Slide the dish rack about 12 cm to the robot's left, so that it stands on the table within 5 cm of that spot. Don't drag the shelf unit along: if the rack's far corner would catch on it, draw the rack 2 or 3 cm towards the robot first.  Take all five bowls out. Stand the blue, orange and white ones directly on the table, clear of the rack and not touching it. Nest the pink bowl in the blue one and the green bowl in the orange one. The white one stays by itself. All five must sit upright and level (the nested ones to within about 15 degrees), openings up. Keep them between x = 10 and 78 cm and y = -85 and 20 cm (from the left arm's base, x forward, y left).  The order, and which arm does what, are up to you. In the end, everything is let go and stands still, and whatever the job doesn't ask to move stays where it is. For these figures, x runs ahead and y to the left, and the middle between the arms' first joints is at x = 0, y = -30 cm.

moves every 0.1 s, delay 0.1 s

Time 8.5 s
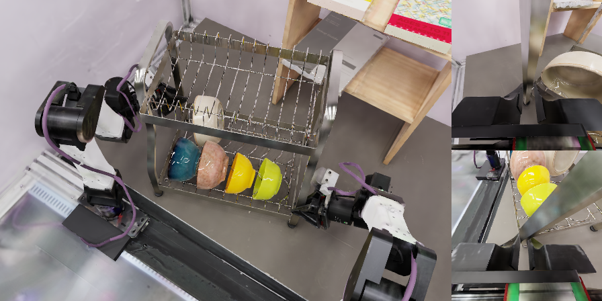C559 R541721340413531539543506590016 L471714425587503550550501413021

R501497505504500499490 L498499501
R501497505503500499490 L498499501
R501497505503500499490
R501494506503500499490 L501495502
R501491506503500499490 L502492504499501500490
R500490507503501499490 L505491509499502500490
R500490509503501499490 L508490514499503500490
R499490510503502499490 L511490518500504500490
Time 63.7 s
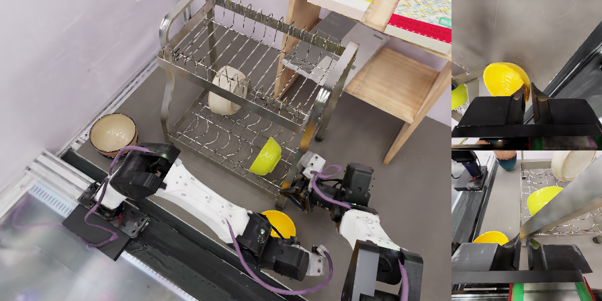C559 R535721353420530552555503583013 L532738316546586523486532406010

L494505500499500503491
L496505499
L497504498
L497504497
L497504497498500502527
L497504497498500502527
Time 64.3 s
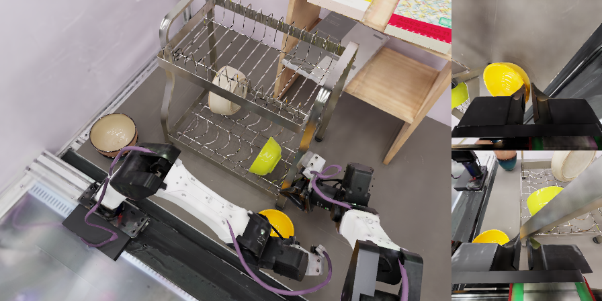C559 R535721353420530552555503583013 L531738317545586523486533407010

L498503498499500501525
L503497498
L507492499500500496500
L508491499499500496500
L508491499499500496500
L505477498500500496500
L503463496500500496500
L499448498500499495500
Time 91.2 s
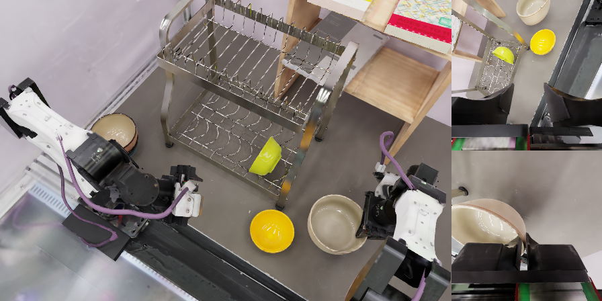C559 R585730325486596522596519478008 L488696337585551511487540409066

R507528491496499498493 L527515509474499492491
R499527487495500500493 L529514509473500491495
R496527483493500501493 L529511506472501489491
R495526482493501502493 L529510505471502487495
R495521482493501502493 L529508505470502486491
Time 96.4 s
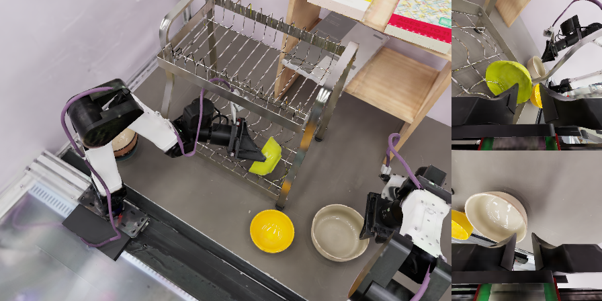C559 R588729323488597520597516480036 L527714374599513491504425434040

R479474507517484508500 L504498500501499500466
R478475512521482508500 L502503503501498502494
R477478515523481508500 L501503503500498502495
R476481515523480509500 L501503503500498501495
R473485515523480509505 L495500505496498494495
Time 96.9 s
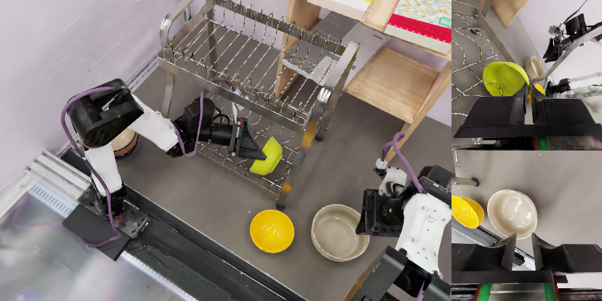C559 R582721326476591534597524503036 L527713373599512490502425434006

R472488514523480509505 L489496508492499487495
R471489514524480509505 L484492510491499484495
R473487517525480508500 L478489510491500484495
R473487519527479508500 L478488510493500489495
R473487519527479508500 L479487508496500492495
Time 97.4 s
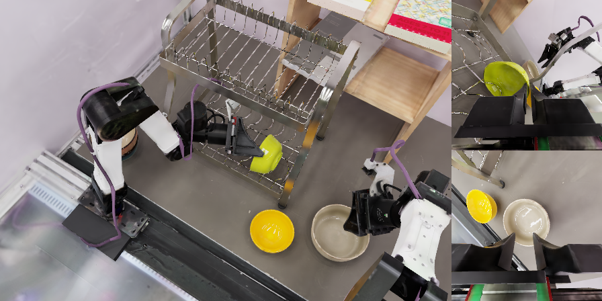C559 R575720330459580545591530530042 L525711376600498490493420441005

R471487518527479508500 L486485503498500493495
R471486518528479508500 L492482498499501492495
R470485518528480509500 L499479494500501491495
R469486519528480509500 L504477491501501491495
R467486518528480509500 L509476488502501491495
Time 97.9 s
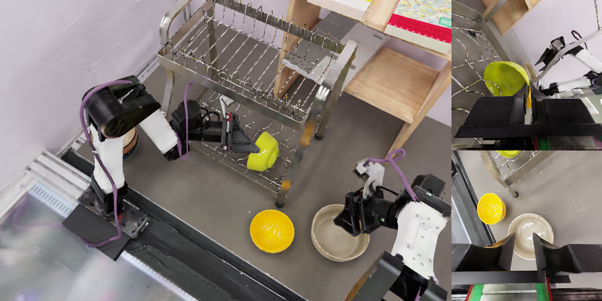C559 R568718334443564552579525555042 L523711378600497493493416446005

R467487518527480509500 L513474486502501490495
R468489516526481510500 L512473488502502490495
R471490515523483510500 L511473492502501490495
R474492512521486510500 L507475494502501491495
R480492508516490508500 L504478495502502491495
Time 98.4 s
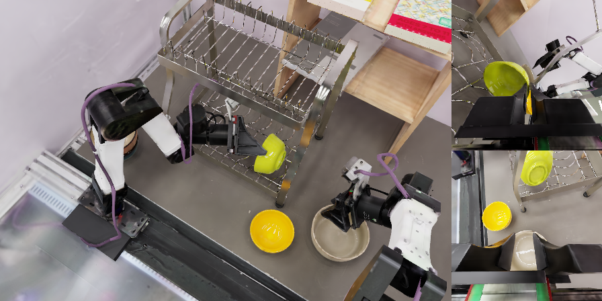C559 R560716340429548552564513575042 L528708374600494493492416446005

R482492507514492508500 L502480496503502492495
R483492506512493507500 L500481497503502492495
R482493506511493508500 L500481497503502492495
R482494506511493508500 L500481496503503492495
R482494505511493508500 L500481496503503492495
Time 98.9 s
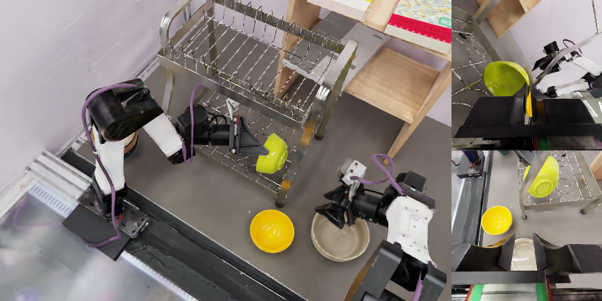C559 R557715341425541551558506581042 L529708374600494494492416446005

R484495504510494508500 L499482496503503492495
R487495503508495507500 L499484496503502493495
R489495502506497507500 L499489496503502495495
R491495501504498507500 L499493497502502497495
R491494500503498507500 L499497498
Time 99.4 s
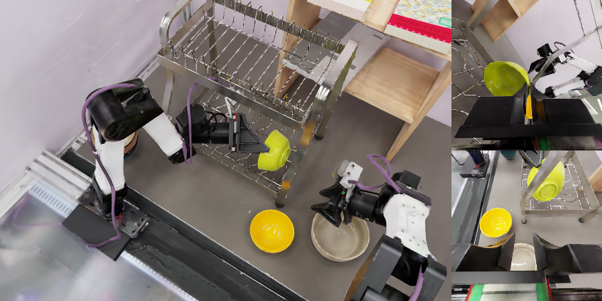C559 R555715343421536550554501584042 L529704374599488492485418445005

R491495500503499507500
R491495500502499507500
R493495500502499506500
R494496499501499504500
R497498499 L500501502
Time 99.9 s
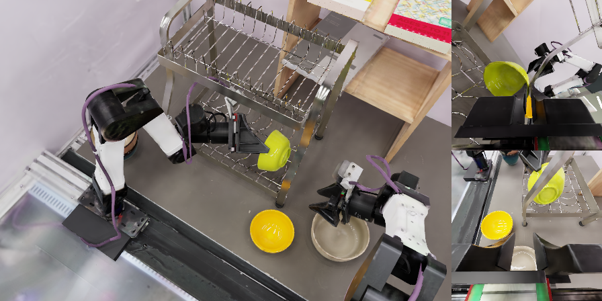C559 R553714343419531550553501585042 L528703373599487491484418444005

hold
hold
hold
hold
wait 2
L492490486502496501495
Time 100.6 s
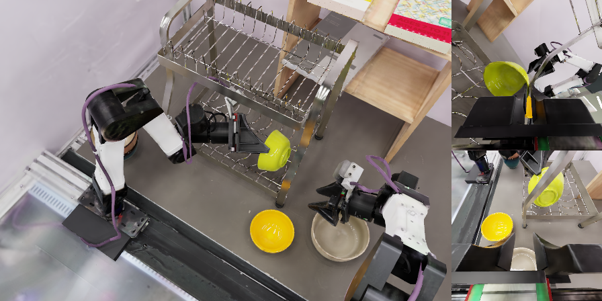C559 R552713343419530550552500585042 L529703373599487491484418444005

L483479472505493501495
L475475461507492500495
L472478457510492499495
L481495476507492501495
L486514482508491509495
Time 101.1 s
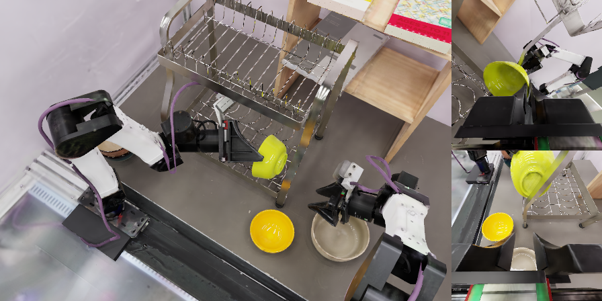C559 R552713343419530550552501585042 L522690358598482492480424437005

L488522480510492513495
L487522473515495518495
L488520467519499519495
L493527474520500523495
L499533480521500527495
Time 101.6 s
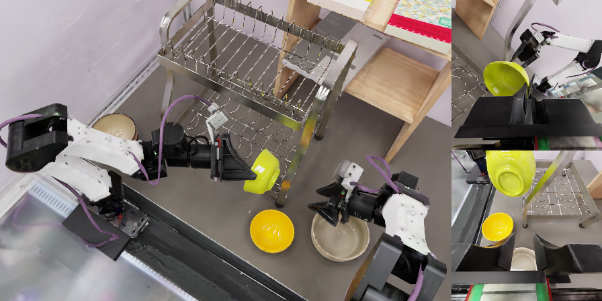C559 R552713343419530550552501585042 L518691347599493491488432428005

L502532483521501528495
L502529483522502527495
L500526484522503526495
L500525485523503525495
L502527486523504526495
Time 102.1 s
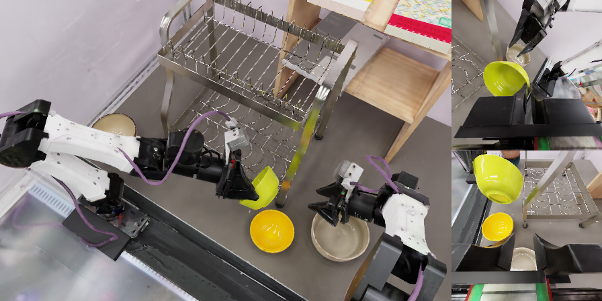C559 R552713343419530550552501585042 L520696337596523487500448415005

L503530487523504527495
L503530488523504527495
L502527489523504526495
L501525490524505525495
L501524491524505524495
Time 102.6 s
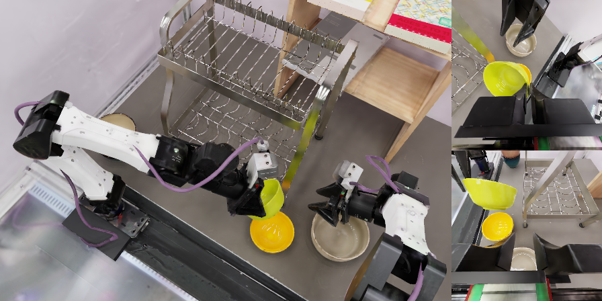C559 R552714343419531550552501585042 L525702328584554488505472404005

L501524493524505524495
L500525494525505525495
L499525495525505525495
L498525496526505525495
L496526497526505525495
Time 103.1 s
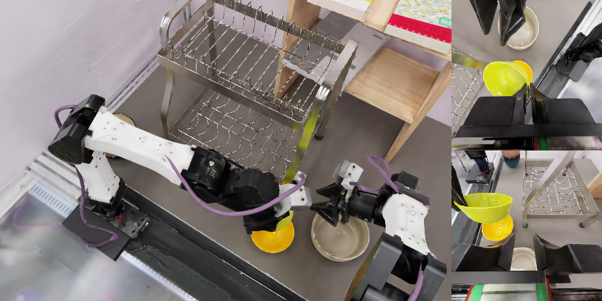C559 R552714343419531550552501585042 L531706320568573497500496400005

L495527498527505525495
L493530501526505523495
L489530505524504521495
L486528509522504519495
L486522511519503516495
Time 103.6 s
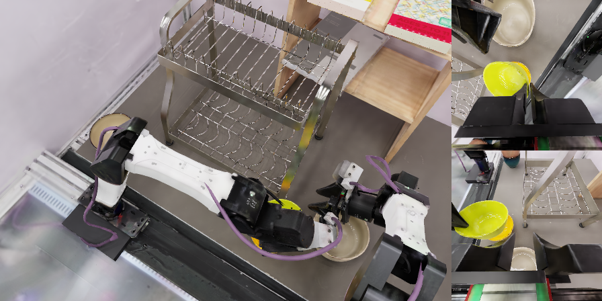C559 R552714343419531550552501585042 L534715314551585509492516402005

L488517512516502512495
L487515512513501509495
L487515512511501508495
L488515512510501507495
L489517511510501507495
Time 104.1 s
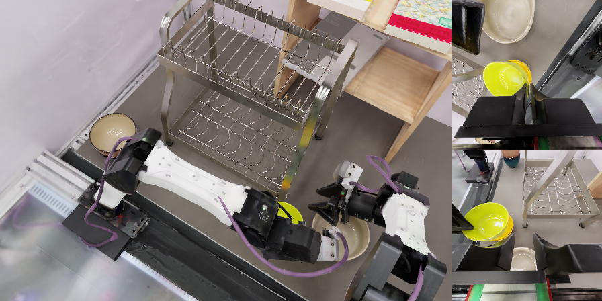C559 R552714343419531550552501585042 L534718314547587514489521403005

L489517511510501507495
L489515511509501507495
L489513510509501506495
L489510510508501506495
L489509510508501505495
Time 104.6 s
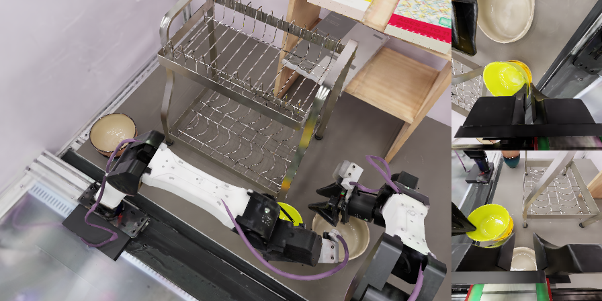C559 R552714343419531550552501585042 L534720314546588515489522403005

L489510511508501505495
L489509510508500505495
L489510509506500506495
L490509507505500505495
L492507505503500504495
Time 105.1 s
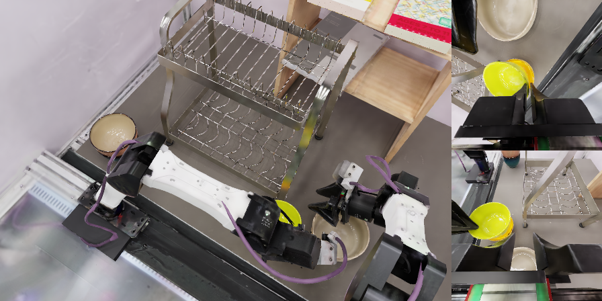C559 R552714343419531550552501585042 L532722316543588520487528405005

L495503502
L499499500
L501498499
L501498499
L501498499
L501498499
L501498499
L501498499
L501498499
L501498499
L501498499
L501499499
L501498499
L501498499
L501498499
L501499499
L501503500500501498495
L501507501500503496495
L501507501500503496495
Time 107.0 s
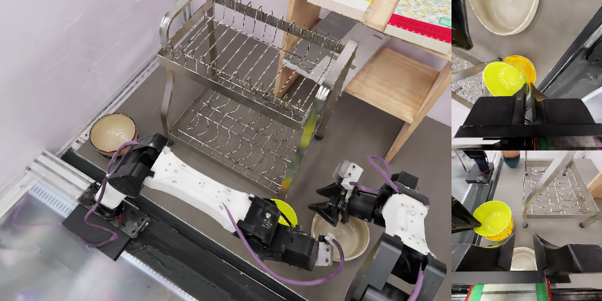C559 R552714343419531550552501585042 L531724317541589522486530405005

L501505501500503496495
L505497499499502495495
L506495499499501494495
L503498500499501496495
L502499501500501496495
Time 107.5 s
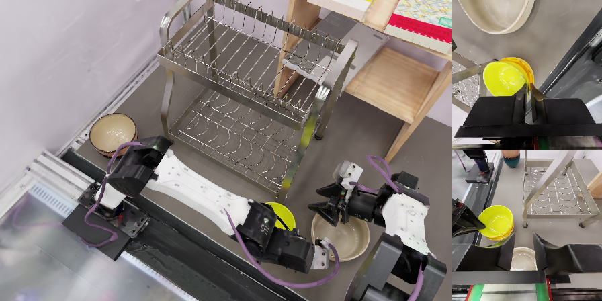C559 R552714343419531550552501585042 L531729317542588521485530406005

L502499501500501496495
L501498502500500497495
L502497501
L501497501
L501497501
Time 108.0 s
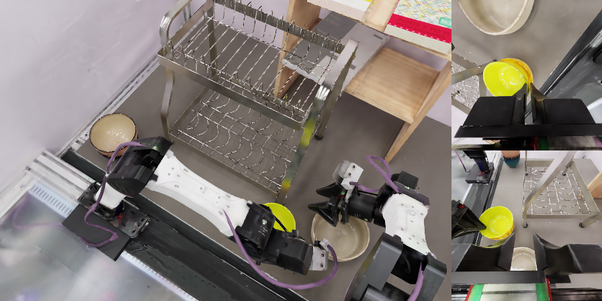C559 R552714343419531550552501585042 L531729317543588522485531406005

L501497501499500498527
L501497501499500498527
L501497501499500498524
hold
hold
hold
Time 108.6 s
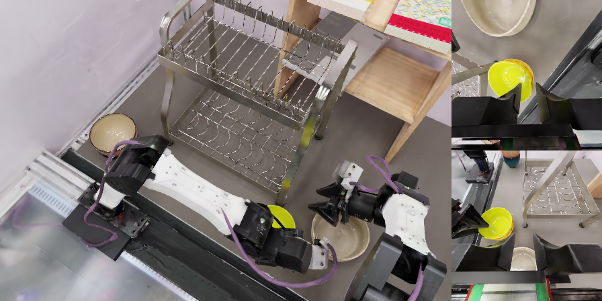C559 R552714343419531550552501585042 L531728317545587521486531406031

hold
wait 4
R491503506 L497486498
R481506511 L495472497
R475508515 L489458495499501501505
R476502520503502499500 L487448492499502500505
